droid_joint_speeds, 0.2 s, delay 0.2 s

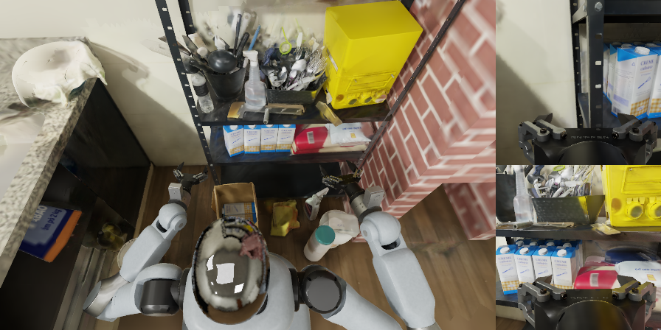R joints -133 34 110 139 91 -29 3, 426 -338 671, 94 23 -25, 23 -97 -3, 102. L joints 66 -42 -18 -133 -57 31 -35, 536 208 524, 96 -14 -26, -15 -99 -1, 102. Camera -103 -37 1483, 54 1 -84, -1 -100 -2

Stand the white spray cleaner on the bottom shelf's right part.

[0.34, 0.07, -0.63, -0.19, -0.16, 0.21, 0.42, 0.00, 0.00, 0.00, 0.00, 0.00, 0.00, 0.00, 0.00, 0.00]
